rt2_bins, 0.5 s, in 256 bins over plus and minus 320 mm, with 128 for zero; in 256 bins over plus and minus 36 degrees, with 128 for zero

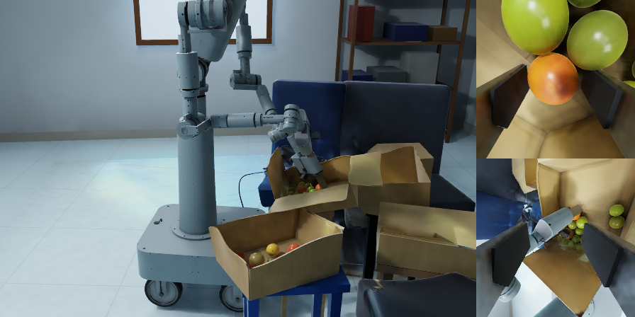R 466 -167 388, 25 69 -68, 11 -72 -69, 58. L 528 -30 156, 51 -5 -86, -46 83 -32, 59. Base. Head -24 71. Camera 391 -2062 1027, -11 93 -34, 99 11 0

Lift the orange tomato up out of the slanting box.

0 128 128 128 128 128 128 87 128 128 128 128 127 128 108 128 128 128 128 128
